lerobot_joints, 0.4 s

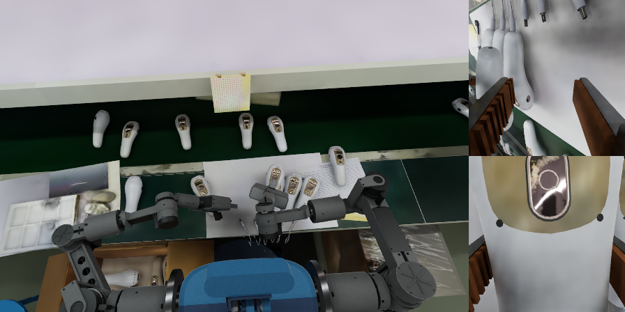R joints -13 92 -94 -131 -106 -65, 379 -137 96, 47 -21 -86, -41 -91 0, 52. L joints 6 55 -113 -91 44 114, 316 32 117, 7 -70 -71, 18 71 -68, 34. Camera 22 14 1124, 46 -1 -89, -6 -100 -2
{"right_j1.pos": -12.9, "right_j2.pos": 91.9, "right_j3.pos": -93.7, "right_j4.pos": -131.0, "right_j5.pos": -106.2, "right_j6.pos": -64.5, "right_grip.pos": 76, "left_j1.pos": 5.5, "left_j2.pos": 55.1, "left_j3.pos": -112.5, "left_j4.pos": -91.3, "left_j5.pos": 44.0, "left_j6.pos": 113.8, "left_grip.pos": 50}

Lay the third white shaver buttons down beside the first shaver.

{"right_j1.pos": -12.9, "right_j2.pos": 91.9, "right_j3.pos": -93.7, "right_j4.pos": -131.0, "right_j5.pos": -106.2, "right_j6.pos": -64.5, "right_grip.pos": 16, "left_j1.pos": 3.5, "left_j2.pos": 52.0, "left_j3.pos": -113.8, "left_j4.pos": -95.1, "left_j5.pos": 43.1, "left_j6.pos": 115.2, "left_grip.pos": 50}
